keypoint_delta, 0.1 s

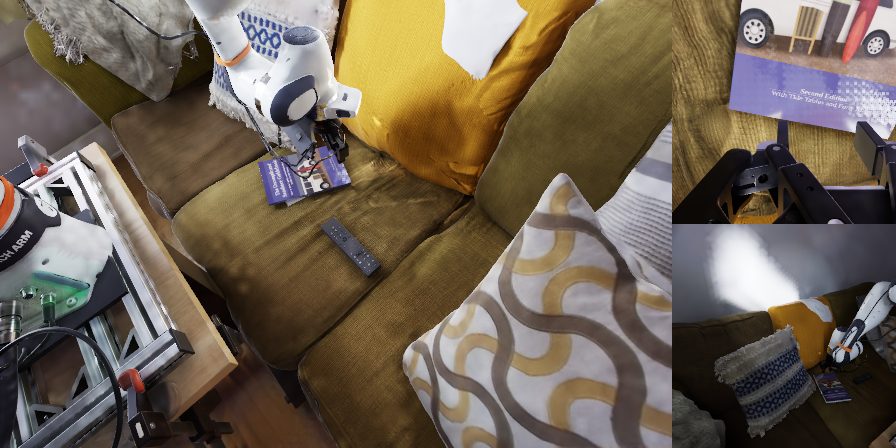R -92 684 593, 4 100 5, -51 -2 86, 52. Camera 893, -12 87 48, 99 13 0

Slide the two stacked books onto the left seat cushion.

R520502517515497491510500508
